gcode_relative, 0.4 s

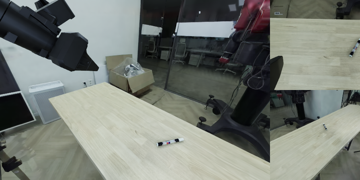R 349 7 390, 80 2 -61, 2 -100 -1, 86. Camera 219 -275 462, 69 56 -45, 65 -76 5

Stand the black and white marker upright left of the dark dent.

G91 G1 X32.4 Y-10.5 Z-8.6 A0.7 B1.8 C-2.9 S86.0
